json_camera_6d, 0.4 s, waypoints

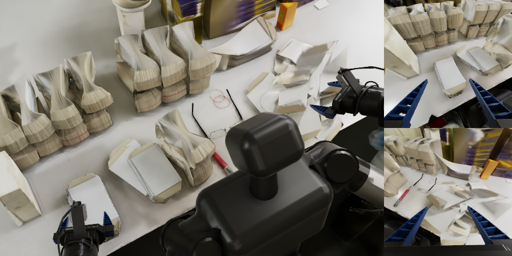R 414 -103 1721, -65 -16 74, 62 -68 39, 101. L -300 256 1541, -10 -45 89, 99 -13 5, 101. Camera 1667, 0 -45 -89
{"right": {"position": [0.414, -0.103, 1.721], "rotation": [-0.442, -0.716, -0.540, 0.620, -0.679, 0.393], "gripper": 0.101}, "left": {"position": [-0.300, 0.256, 1.541], "rotation": [-0.092, -0.883, -0.461, 0.990, -0.129, 0.050], "gripper": 0.101}}

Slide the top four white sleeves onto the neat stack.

{"right": {"position": [0.414, -0.103, 1.721], "rotation": [-0.442, -0.716, -0.540, 0.620, -0.679, 0.393], "gripper": 0.101}, "left": {"position": [-0.300, 0.255, 1.541], "rotation": [0.502, -0.791, -0.350, 0.859, 0.409, 0.308], "gripper": 0.050}}
